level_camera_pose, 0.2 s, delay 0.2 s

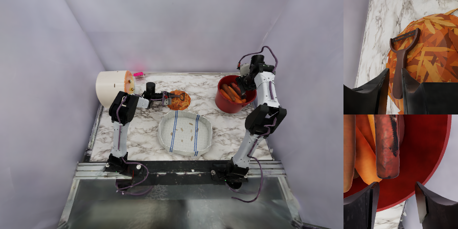R 470 669 552, 21 88 42, 91 -33 24, 53. L 14 790 602, 96 20 20, 0 71 -71, 18. Camera 853, 0 87 49, 100 0 0
R618667388521588542591467524053 L504698401596520520500571429018

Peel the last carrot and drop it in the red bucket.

R617666387521588542591467524061 L504695402596518521501574433036
